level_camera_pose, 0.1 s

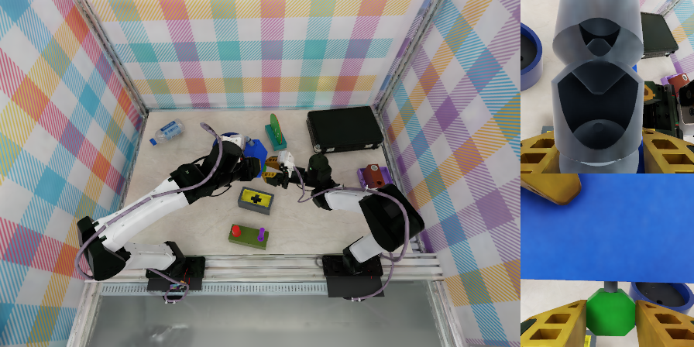R 5 755 454, -96 5 27, 27 -8 96, 33. L -42 689 432, 47 62 63, 88 -41 -25, 40. Camera 967, -1 87 50, 100 1 0
R501689363404505527527492596033 L490672358547562563588459475040

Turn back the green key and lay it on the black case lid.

R503685364405500531531488594000 L490669359547558567587458475000
